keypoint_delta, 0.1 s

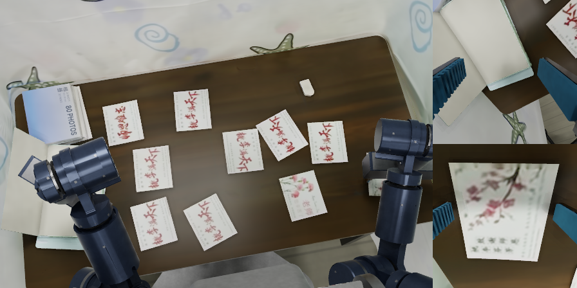R 421 1187 298, 6 100 1, -100 6 3, 92. L -288 1009 219, -14 98 15, 85 19 -49, 63. Camera 1211, 0 95 31, 100 0 0

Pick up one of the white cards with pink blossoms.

R500500497496500500505500500 L504497498509496519513503500
